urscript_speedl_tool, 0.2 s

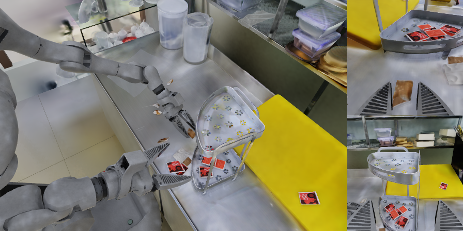R 12 665 359, 78 38 50, 53 3 -85, 119. L 81 965 684, 59 64 -49, -64 -1 -77, 50. Camera 983, 0 78 63, 100 0 0

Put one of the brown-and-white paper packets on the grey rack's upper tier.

speedl(in_tool([0.000, 0.000, 0.000, 0.00, 0.00, 0.00]), a=5) # right
rq_move(3) # right
speedl(in_tool([-0.001, -0.006, 0.003, 0.04, 0.02, 0.01]), a=5) # left
rq_move(164) # left
